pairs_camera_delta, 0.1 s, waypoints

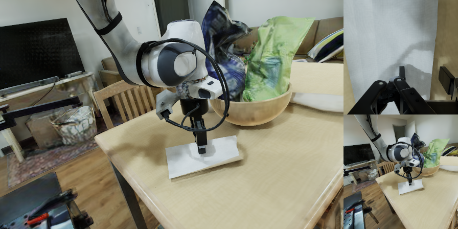R 87 93 597, 17 89 42, -5 -42 91, 53. Camera 385, -17 -89 -43

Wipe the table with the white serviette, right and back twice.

position x=+0 y=-1 z=-2 rotation rx=-0.2 ry=-0.6 rz=-0.6 grip=-40
